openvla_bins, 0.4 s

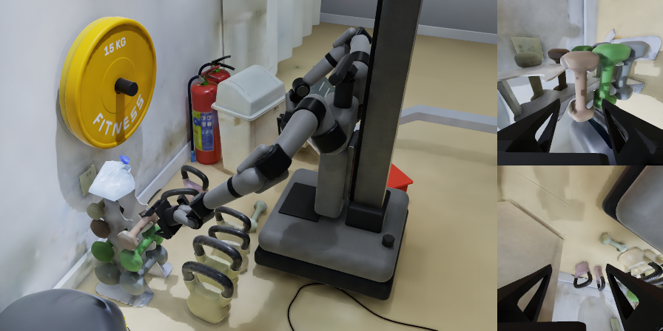R 146 -113 2150, -26 82 51, 13 56 -82, 89. L -318 189 1661, -77 28 58, 51 82 28, 70. Camera 1393, 0 -83 -56

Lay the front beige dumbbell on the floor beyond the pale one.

128 128 128 128 128 128 255 121 128 125 130 125 131 198
